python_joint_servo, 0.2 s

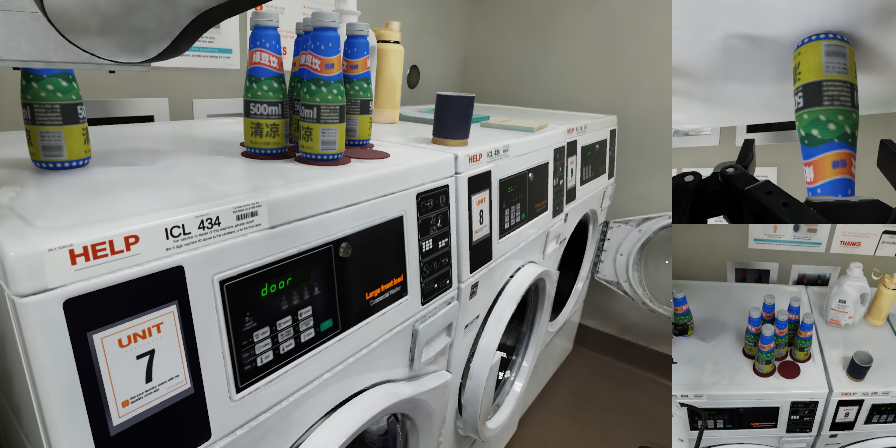R joints 44 24 -26 -80 -43 137 69, 792 223 130, 76 -33 -56, 39 92 0, 85. Camera 202 432 145, 61 -72 -33, -75 -66 5
arm.servo_j([0.760, 0.423, -0.448, -1.396, -0.758, 2.386, 1.197])
arm.gripper.move(0.085)

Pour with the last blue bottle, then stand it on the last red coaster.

arm.servo_j([0.723, 0.479, -0.423, -1.325, -0.703, 2.406, 1.139])
